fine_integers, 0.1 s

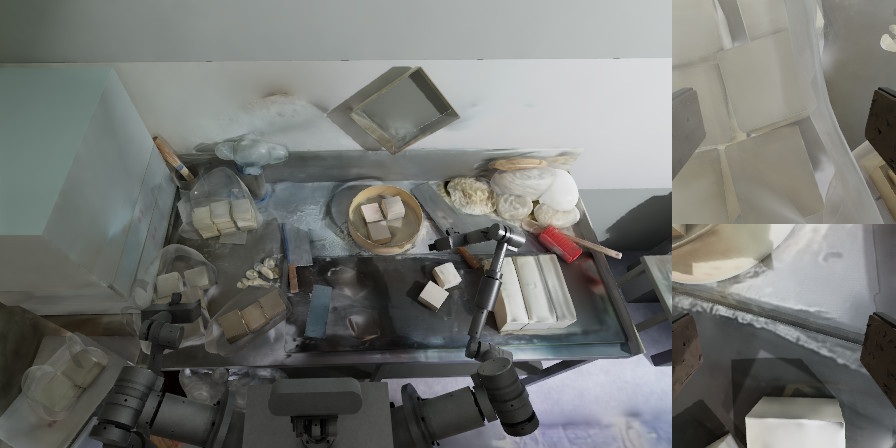R 588 -448 119, 33 30 -89, 29 -93 -21, 77. L 365 454 148, 54 2 -84, 2 -100 -1, 78. Camera -99 -24 1400, 52 -2 -85, -2 -100 1
58790,-44848,11851,-27996,-3559,-5417,7739,36487,45428,14760,-29947,-318,-8872,7786

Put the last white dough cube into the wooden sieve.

53078,-47439,12104,-27979,-4003,-5075,7800,36486,45428,14760,-29947,-310,-8885,7786
